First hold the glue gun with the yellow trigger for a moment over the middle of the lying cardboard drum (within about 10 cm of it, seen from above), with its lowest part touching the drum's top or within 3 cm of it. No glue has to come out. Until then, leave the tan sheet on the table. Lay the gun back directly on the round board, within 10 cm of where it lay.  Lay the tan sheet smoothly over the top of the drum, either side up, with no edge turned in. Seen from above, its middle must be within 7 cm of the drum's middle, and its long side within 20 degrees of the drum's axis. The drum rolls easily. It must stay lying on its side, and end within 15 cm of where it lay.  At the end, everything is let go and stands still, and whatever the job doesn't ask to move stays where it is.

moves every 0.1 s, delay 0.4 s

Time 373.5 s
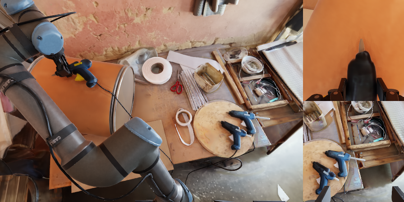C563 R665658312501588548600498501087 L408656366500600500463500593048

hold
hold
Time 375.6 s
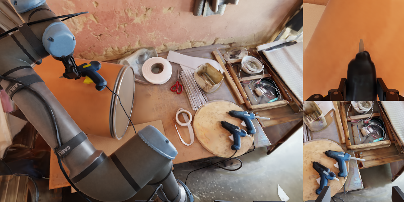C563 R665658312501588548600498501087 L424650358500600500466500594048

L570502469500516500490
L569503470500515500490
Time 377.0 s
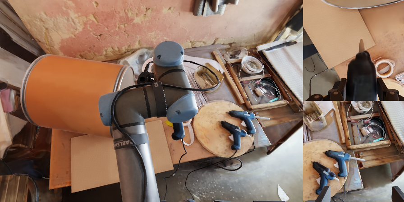C563 R665658312501588548600498501087 L512665325500600500529500596048

L557552504499509500490
L557551505499509500490
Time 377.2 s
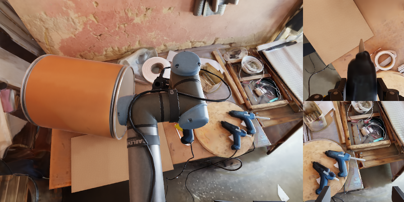C563 R665658312501588548600498501087 L521671325500600500534500594048

L558552504500509500490
L557552504500509499490
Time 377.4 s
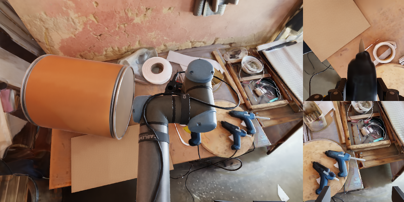C563 R665658312501588548600498501087 L535681325500600501541500591048

L554555504500508499490
L550558504499508500490
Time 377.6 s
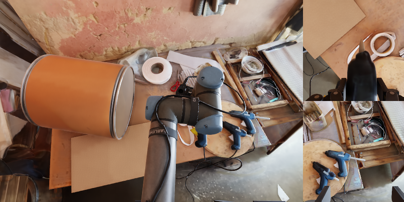C563 R665658312501588548600498501087 L545691326500600500546500589048

L543564504500506500490
L537567504500505500490
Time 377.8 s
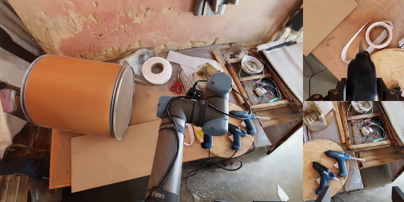C563 R665658312501588548600498501087 L553698327500600500550500586048

L527569504500503500490
L522570503499503500490
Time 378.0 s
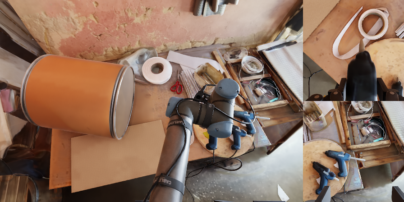C563 R665658312501588548600498501087 L565710328500600500556500583048

L513563502
L508556502
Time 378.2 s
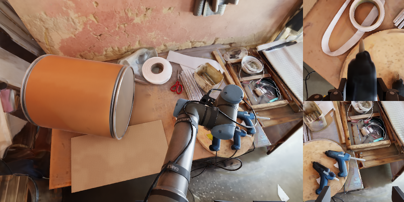C563 R665658312501588548600498501087 L573722328500600500559500581048

L504542501
L502534500
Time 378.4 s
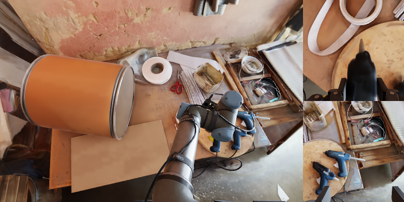C563 R665658312501588548600498501087 L578734329500600501561499579048

L502522499
L501517499
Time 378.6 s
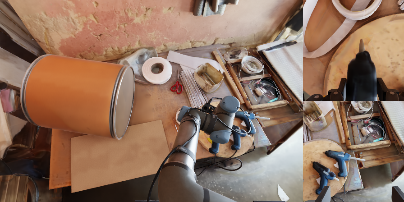C563 R665658312501588548600498501087 L580744330500600500562500579048

L501509499
L501505499
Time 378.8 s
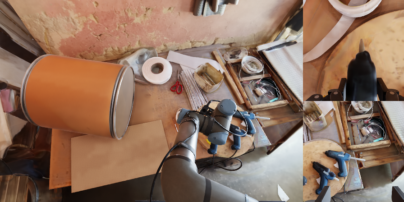C563 R665658312501588548600498501087 L580753330500600500562500579048

hold
hold
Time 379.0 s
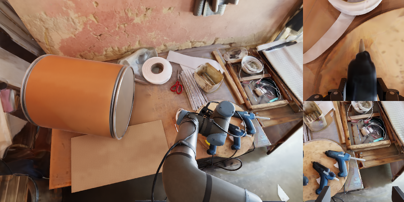C563 R665658312501588548600498501087 L580757330500600500562500579048

hold
hold
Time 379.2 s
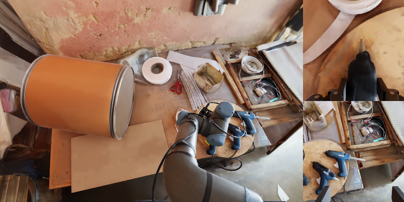C563 R665658312501588548600498501087 L580758330500600500562500579048

hold
hold
